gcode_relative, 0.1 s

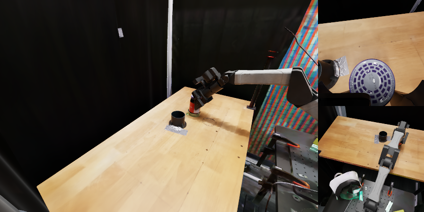R 617 -48 68, 64 -6 -76, -8 -100 0, 74. Camera 358 652 474, 56 -66 -49, -77 -64 -1

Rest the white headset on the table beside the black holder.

G91 G1 X-20.7 Y3.7 Z12.8 A0.8 B0.4 C-0.4 S74.0
